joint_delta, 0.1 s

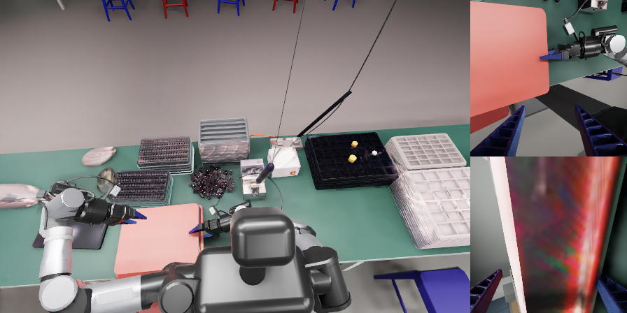R joints -48 -8 62 -55 -116 38 -91, 282 231 57, -5 91 -42, 1 -42 -91, 103. L joints 52 96 63 -88 137 94 95, 260 407 371, 14 -56 -82, 1 -82 57, 61. Camera -107 40 1315, 56 -2 -83, -7 -100 -2

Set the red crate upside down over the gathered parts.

R512467504460501499509501 L500500500500500500500501
